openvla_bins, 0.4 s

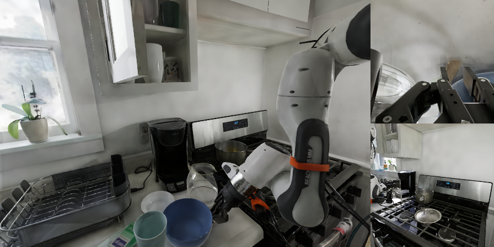R 94 343 546, -51 79 33, -27 22 -94, 28. Camera 481, -4 -97 -23

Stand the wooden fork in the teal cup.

129 132 129 128 128 128 80
